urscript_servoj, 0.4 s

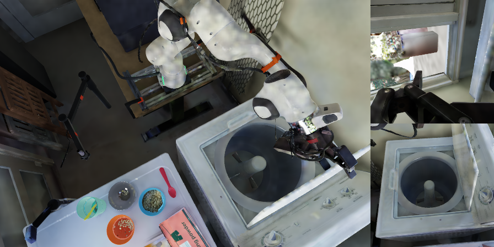R joints 13 8 -1 -98 -5 175 -82, 787 160 451, 91 17 -37, -38 1 -93, 88. Camera 636 -267 1158, -26 14 -95, 48 88 0
servoj([0.2235, 0.1451, -0.0251, -1.7115, -0.0794, 3.0549, -1.4280])
rq_move(0)

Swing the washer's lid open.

servoj([0.1735, 0.5788, -0.0029, -1.0858, -0.0629, 2.9071, -1.4783])
rq_move(1)
